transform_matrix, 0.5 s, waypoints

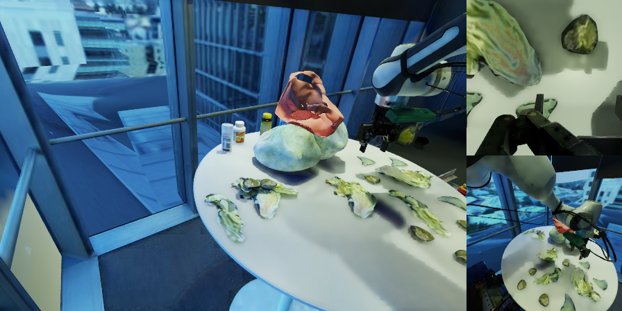R 653 -266 89, 0 -2 -100, 43 90 -2, 76. Camera 312 557 444, 73 -48 -48, -53 -85 5
matrix: -0.903 0.429 -0.001 0.653 0.429 0.903 -0.025 -0.266 -0.010 -0.023 -1.000 0.089; gripper: 0.076

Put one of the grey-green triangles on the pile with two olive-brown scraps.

matrix: -0.828 0.561 0.001 0.679 0.561 0.828 -0.002 -0.328 -0.002 -0.002 -1.000 0.065; gripper: 0.075
